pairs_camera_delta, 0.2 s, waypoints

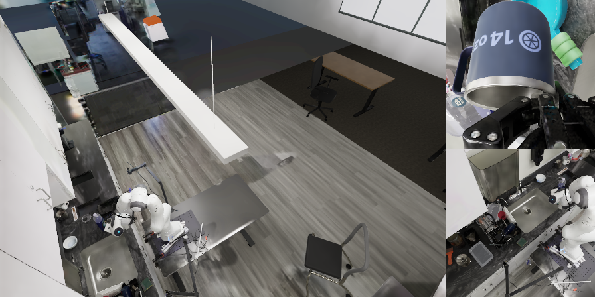R -1027 729 2180, -53 15 84, 42 90 9, 9. Camera 2381, 0 -69 -72

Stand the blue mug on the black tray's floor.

position x=+1 y=-44 z=+8 rotation rx=-6.0 ry=+3.2 rz=+12.3 grip=-9
